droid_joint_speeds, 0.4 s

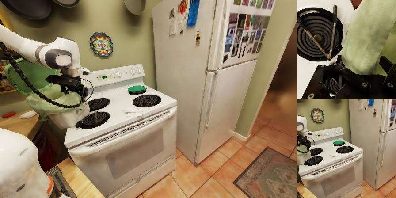R joints 15 -23 24 -143 32 126 -12, 307 333 145, -11 30 -95, -50 81 31, 88. Camera 86 -404 392, 72 54 -42, 56 -82 -9

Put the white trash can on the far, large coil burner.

[0.00, 0.00, 0.00, 0.00, 0.00, 0.00, 0.00, 0.60]
